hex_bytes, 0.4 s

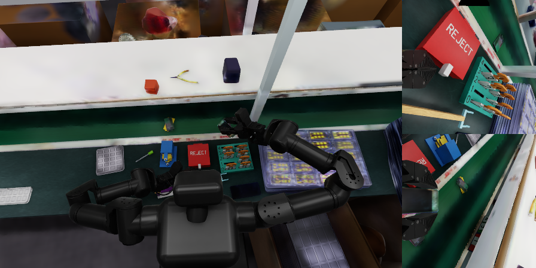R 99 1009 584, -59 61 52, 66 0 75, 49. L -59 1234 414, 60 64 48, 62 0 -79, 0. Camera 1274, -1 89 46, 100 2 0

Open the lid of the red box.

800800800800800800B818088148C8800800800FFF
